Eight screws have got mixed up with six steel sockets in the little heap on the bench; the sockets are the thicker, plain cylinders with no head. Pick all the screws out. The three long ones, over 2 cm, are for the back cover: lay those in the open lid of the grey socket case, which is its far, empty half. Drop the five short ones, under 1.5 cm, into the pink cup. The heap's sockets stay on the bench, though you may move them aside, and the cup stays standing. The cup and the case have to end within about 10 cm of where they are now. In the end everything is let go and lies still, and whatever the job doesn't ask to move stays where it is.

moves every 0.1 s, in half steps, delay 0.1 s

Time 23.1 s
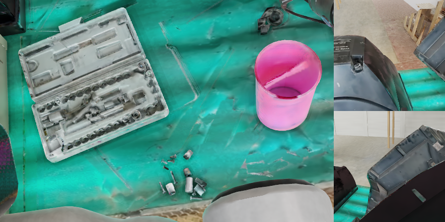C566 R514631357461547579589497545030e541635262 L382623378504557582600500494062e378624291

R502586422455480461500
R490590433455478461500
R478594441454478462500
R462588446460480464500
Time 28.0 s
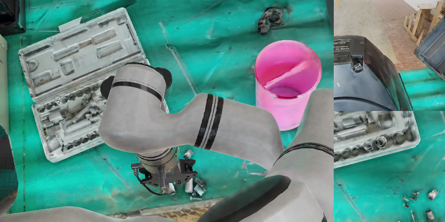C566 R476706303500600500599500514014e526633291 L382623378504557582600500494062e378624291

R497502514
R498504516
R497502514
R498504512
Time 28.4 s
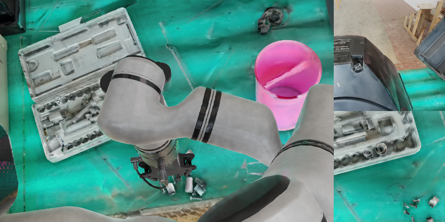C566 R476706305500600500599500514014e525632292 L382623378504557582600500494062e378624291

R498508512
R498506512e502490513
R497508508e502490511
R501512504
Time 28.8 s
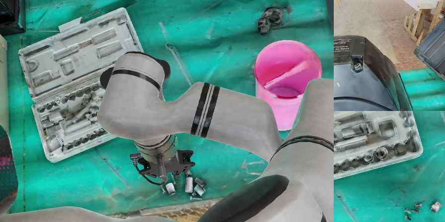C566 R475708307500600500599500514014e525632293 L382623378504557582600500494062e378624291

R501510503
R501510503
R501514503
R499512502
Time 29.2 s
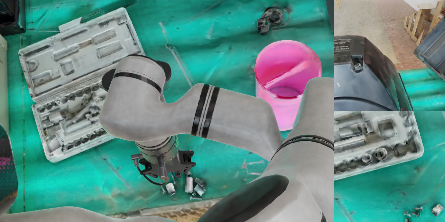C566 R476710307500600500599500514014e525631293 L382623378504557582600500494062e378624291

R499512502
R498514499
R500512500
R497508501
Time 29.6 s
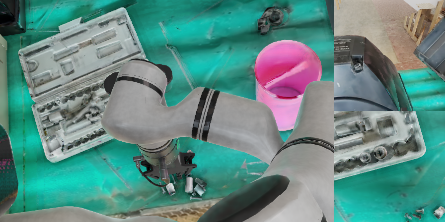C566 R476713307500600500599500513014e525632292 L382623378504557582600500494062e378624291

R499508502
R500508500
R500508500
R499508502e501494509
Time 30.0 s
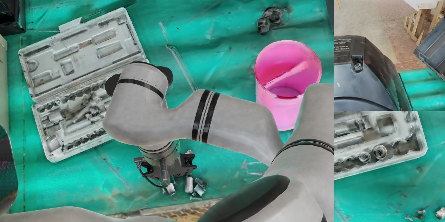C566 R476714308500600500599500513014e525632292 L382623378504557582600500494062e378624291

R500500500
R500500500
R500498500
R500496500
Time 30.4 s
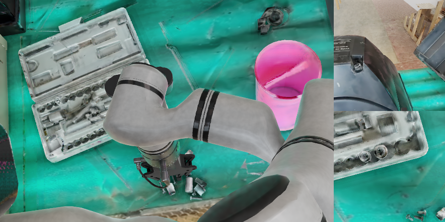C566 R475714307500600500599500513013e526632293 L382623378504557582600500494062e378624291

hold
R503500503
R502504505
R502504505500500500491
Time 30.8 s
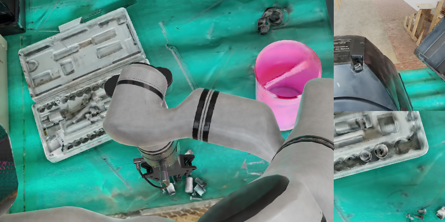C566 R475714307500600500599500514014e526631293 L382623378504557582600500494062e378624291

R501502503500500500491
hold
hold
hold
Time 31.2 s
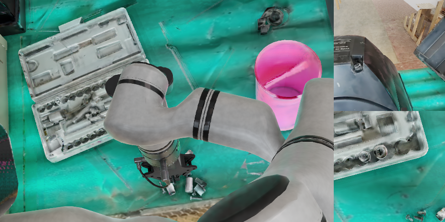C566 R476714308500600500599500514005e526631293 L382623378504557582600500494062e378624291

hold
R501468504502498501505
R499434504
R481420529512488502500
R464420553520478505500
R443442577521476507500
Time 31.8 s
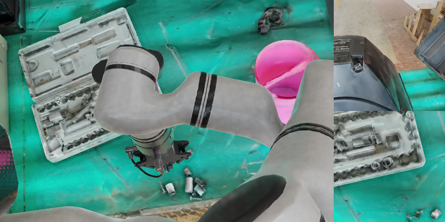C566 R473701312498600505598501520005e524628298 L382623378504557582600500494062e378624291

R434466591521476505500
R426478595521478505500
R422482595521476507500
R421488597523476508500e460486518
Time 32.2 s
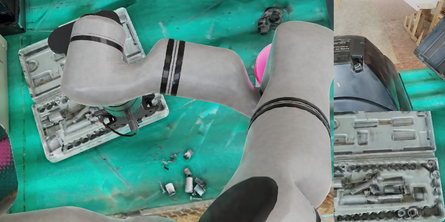C566 R459695330492598519593500537005e517622306 L382623378504557582600500494062e378624291

R421490597523478508500e461490514
R420494593520478509500
R420496593520476509500
R423506591521478507500
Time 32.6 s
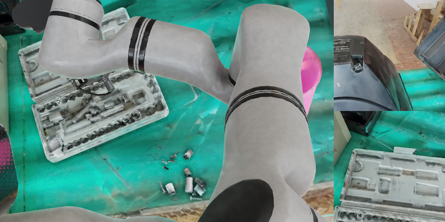C566 R444694351482593532585498552005e509619309 L382623378504557582600500494062e378624291

R422512589521478507500
R435526568517480506500
R448534550514484507500
R469540521507492505500
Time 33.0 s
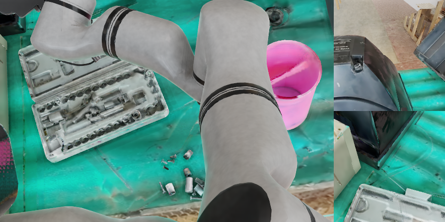C566 R431698369473587541577493564005e500618310 L382623378504557582600500494062e378624291

R487538502
R494530494
R496524494e493496502
R497518497e494492504
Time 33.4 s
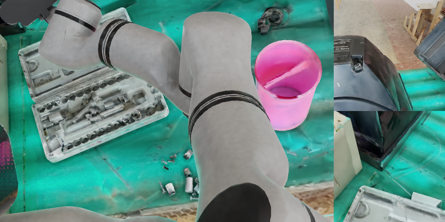C566 R429705370471586542576493565005e497619308 L382623378504557582600500494062e378624291

R497506503
hold
R497502497
R495500496
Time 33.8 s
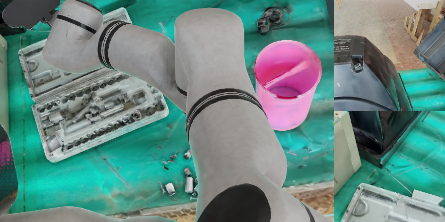C566 R429707371471586543576493565005e496618308 L382623378504557582600500494062e378624291

R497500497
R497500497
R497500497
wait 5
R500500500500498500514
R500500500500498500508
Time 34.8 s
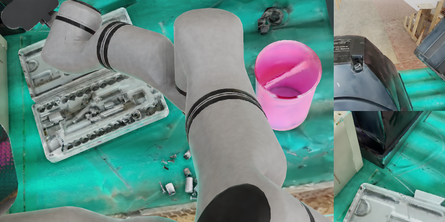C566 R428707370471586542575493565007e496618308 L382623378504557582600500494062e378624291

R510470489497498497500
R519440477495498496500
R548434455491496490500
R572444434486492485500
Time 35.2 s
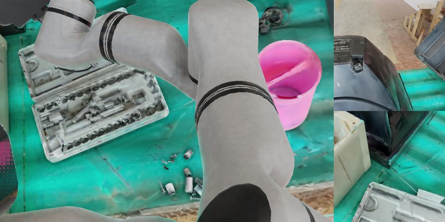C566 R430698365471588539573494568013e501616311 L382623378504557582600500494062e378624291

R585468422485490484500
R589490417485492484500
R594506410483492483500
R590508409483490483500
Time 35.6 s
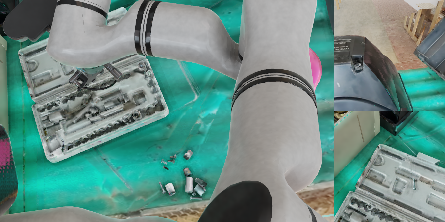C566 R445693347479594526567494574013e514613312 L382623378504557582600500494062e378624291

R589512411483492483500
R585516409483492483500
R586520407485490484500
R584522407485490484500
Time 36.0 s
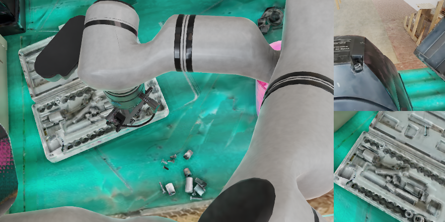C566 R462695327489598513561496579013e524613310 L382623378504557582600500494062e378624291

R575532421484492486500
R564540434486492486500
R537546460489494490500
R512548485492494493500e491528484
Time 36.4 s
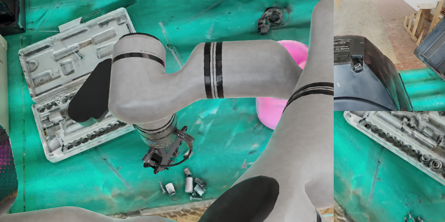C566 R476702311499600502555499583013e530615307 L382623378504557582600500494062e378624291

R499528497e491522488
R496508494
hold
hold
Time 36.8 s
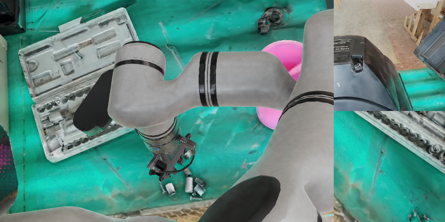C566 R477707310501600500554500584013e528618305 L382623378504557582600500494062e378624291

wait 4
R494502504
R488504509
R482502509
R480502508
R480502508
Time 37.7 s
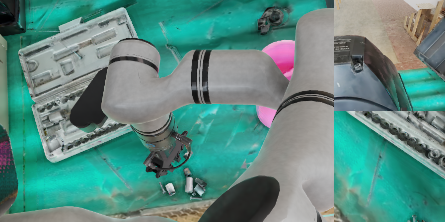C566 R475708312501600500554499584013e526618306 L382623378504557582600500494062e378624291

R482502509
R482502509
R482502509
R480504508
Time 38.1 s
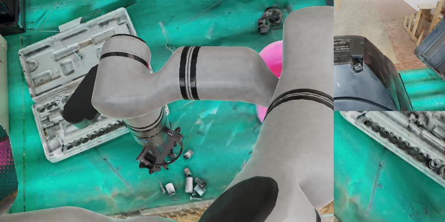C566 R472709314501600500554499584013e523619307 L382623378504557582600500494062e378624291

R480506508
R488510504499498502500
R494514500
R498510499
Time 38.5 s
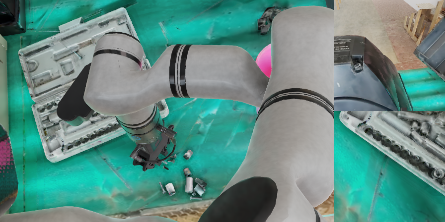C566 R470710315501600500553500585013e521619307 L382623378504557582600500494062e378624291

R498510499
R498514499
R499512497
R498510499
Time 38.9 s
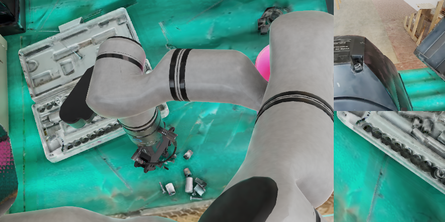C566 R470713315501600500553500585013e521620306 L382623378504557582600500494062e378624291

R498510499
R498506499
R498504499
R500502500500500500491
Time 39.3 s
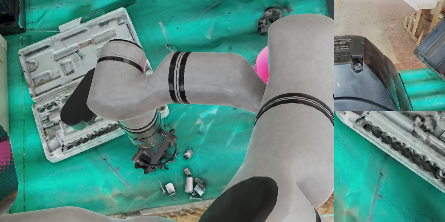C566 R470714315500600500553500585013e520621306 L382623378504557582600500494062e378624291

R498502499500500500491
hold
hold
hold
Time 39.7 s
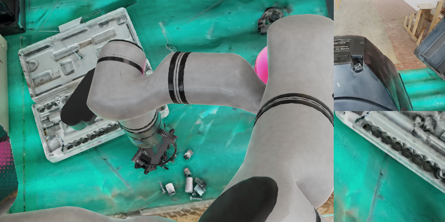C566 R470714315501600500553500585006e520620306 L382623378504557582600500494062e378624291

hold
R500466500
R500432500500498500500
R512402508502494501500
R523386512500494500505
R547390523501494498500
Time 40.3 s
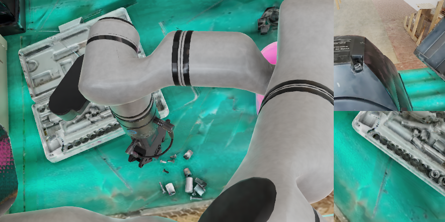C566 R470699315499600499551501586001e523614309 L382623378504557582600500494062e378624291

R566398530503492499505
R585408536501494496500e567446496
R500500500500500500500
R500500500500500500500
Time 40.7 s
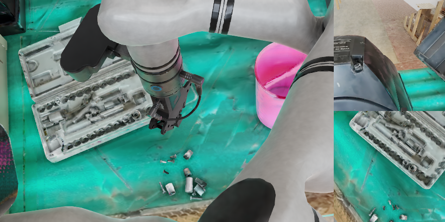C566 R480681320500600500547500588000e532603312 L382623378504557582600500494062e378624291

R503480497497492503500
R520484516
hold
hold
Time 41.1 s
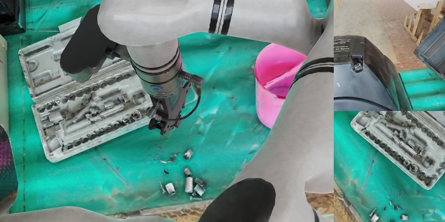C566 R480680320499600499545501589000e532604311 L382623378504557582600500494062e378624291

hold
R500522489501500498512
R498546476501498498512
R494570457500494500507
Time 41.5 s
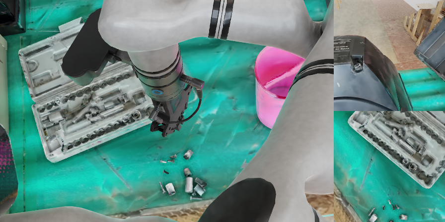C566 R481683319500600500545500589008e532606311 L382623378504557582600500494062e378624291

R493582453500492500500
R491578454499492502500
R491568461
R492552469500496500500
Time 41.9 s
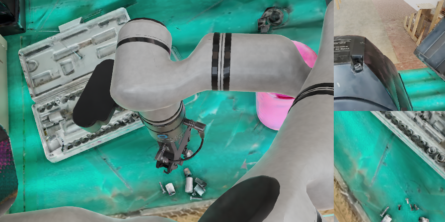C566 R480699310501600500541500591012e532615306 L382623378504557582600500494062e378624291

R494540475
R494520487e497520484
R498506495
hold
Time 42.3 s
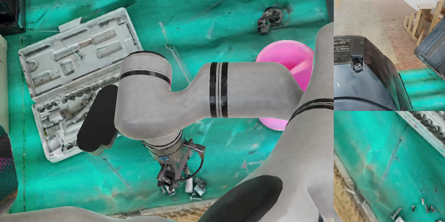C566 R479706306501600500539500592012e531620303 L382623378504557582600500494062e378624291

hold
hold
R493502502
R488504504
R483504507
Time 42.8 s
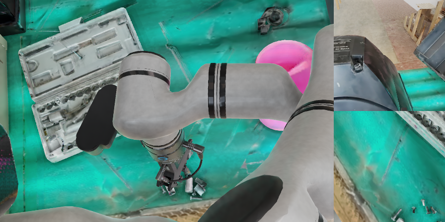C566 R479706307501600500540500592012e530620302 L382623378504557582600500494062e378624291

R480502508
R480502508
R481504506
R482506504
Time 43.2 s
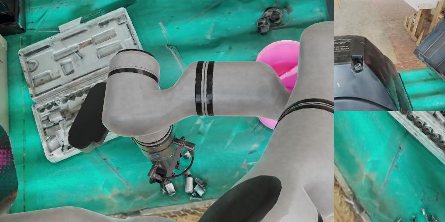C566 R476707308501600500540499592012e527621303 L382623378504557582600500494062e378624291

R481506506
R488510504
R493514502
R498516499
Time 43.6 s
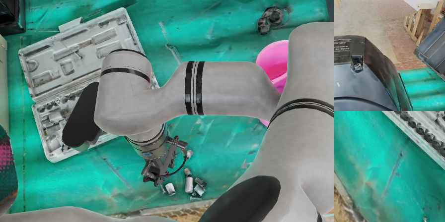C566 R473709309501600500540499592012e525622304 L382623378504557582600500494062e378624291

R498516499
R498510499
R499510497
R498514499
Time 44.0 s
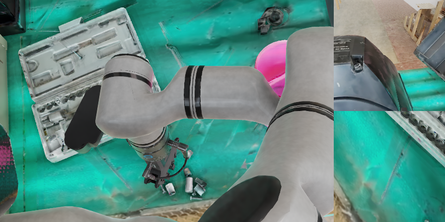C566 R473711309501600500540499592012e524623303 L382623378504557582600500494062e378624291

R498510499
R498508499
R499510497
R499508497
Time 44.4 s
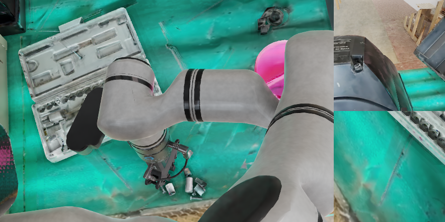C566 R473714309501600500540499592012e524623302 L382623378504557582600500494062e378624291

R498504499
R498502499499500502493
R498502499499500502493
hold
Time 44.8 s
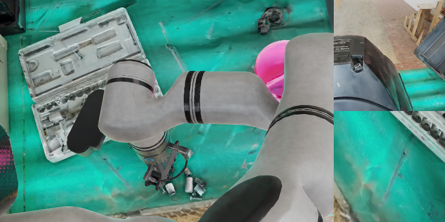C566 R473714309500600500540500592007e524624302 L382623378504557582600500494062e378624291

hold
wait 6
R502466501
R502432501
R510402508
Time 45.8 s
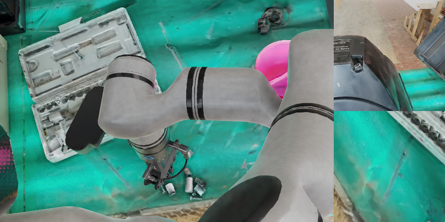C566 R473710309500600499540501592006e525622303 L382623378504557582600500494062e378624291

R519388511501496498500
R542390526501494498500
R560398534501494498500
R578408543503496497500e559444500
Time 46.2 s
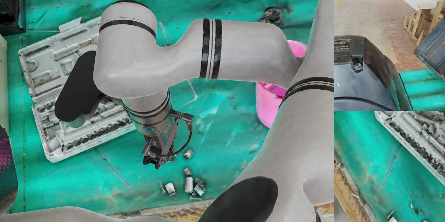C566 R478687311499600499537502593006e530612308 L382623378504557582600500494062e378624291

R583416547503496499500e563446490
R596432547501498498500
R601440551501498496500
R608462553499498496500
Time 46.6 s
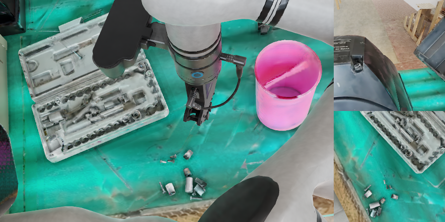C566 R495671321499600500532500595006e544600306 L382623378504557582600500494062e378624291

R611480557
R603500551500502500500
R590514547
R568516535501500498500
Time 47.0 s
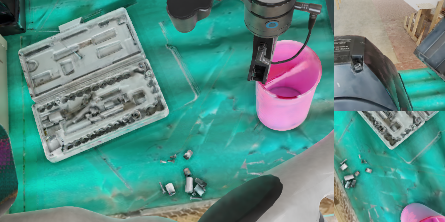C566 R516668333500600500530500595006e554594299 L382623378504557582600500494062e378624291

R550512526
R525506513
R509502503
hold
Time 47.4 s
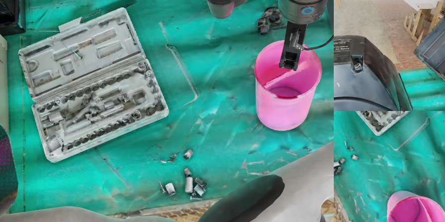C566 R524670337500600500530500595006e556593296 L382623378504557582600500494062e378624291

hold
R500500500500500500507
R500500500500500500507
R472490488500500500505
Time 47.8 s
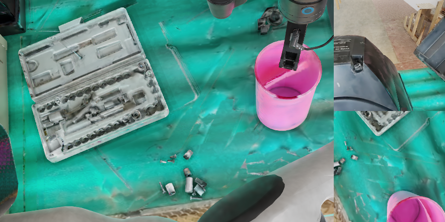C566 R524670337500600500530500595009e556593297 L382623378504557582600500494062e378624291

R447480477
R417472464499494502500
R405470458500492500500
R395480454500490500500
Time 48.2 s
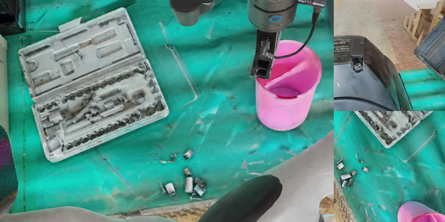C566 R512666332500600500530500595012e552593300 L382623378504557582600500494062e378624291

R393492454500490500500
R402528453497492501500
R412558454497492501500
R431584463500492500500
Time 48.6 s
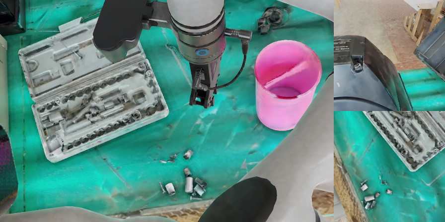C566 R492668322501600500527500596012e541597308 L382623378504557582600500494062e378624291

R443598469501492503500
R456606469499494502500
R461606471
R466596475499496502500
